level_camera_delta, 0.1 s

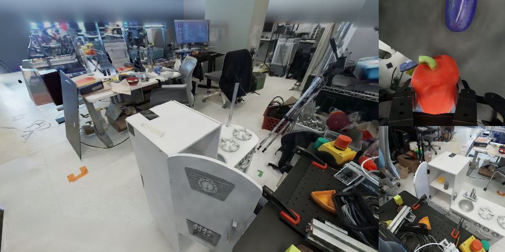R 322 376 -96, -20 96 -18, 95 14 -29, 34. Camera 783, 0 57 82, 100 0 0

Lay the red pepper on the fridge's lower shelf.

R503485499500500500466
